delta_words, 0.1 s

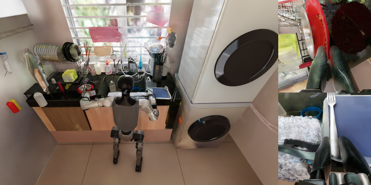R 106 865 1065, -5 42 91, 100 -1 5, 13. L -557 823 1052, -36 43 83, 17 90 -40, 5. Camera 886, 0 61 79, 100 0 0

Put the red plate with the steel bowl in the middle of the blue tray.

R left 1 down 1 tipaway 0 close 13 L right 0 tipaway 0 close 5
